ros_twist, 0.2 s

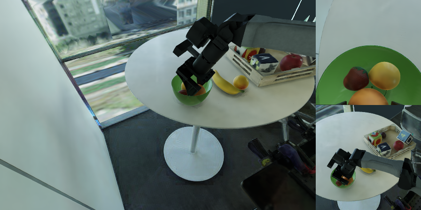R 505 252 59, 40 27 -88, 46 -89 -7, 74. Camera 146 542 457, 66 -24 -72, -43 -90 -9

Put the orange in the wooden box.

twist: {linear: {x: 0.002, y: 0.004, z: -0.006}, angular: {x: 0.00, y: 0.00, z: 0.00}}
gripper: {position: 0.069}
